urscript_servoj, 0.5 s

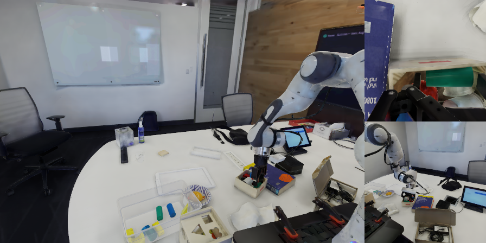R joints -18 48 8 -116 -2 146 -37, 475 -59 60, -29 13 -95, -41 88 25, 77. Camera -165 592 720, 89 -28 -36, -28 -96 3
servoj([-0.3072, 0.8455, 0.1327, -2.0164, -0.0417, 2.5510, -0.6495])
rq_move(33)

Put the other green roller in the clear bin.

servoj([-0.3072, 0.8451, 0.1327, -2.0164, -0.0427, 2.5504, -0.6510])
rq_move(196)
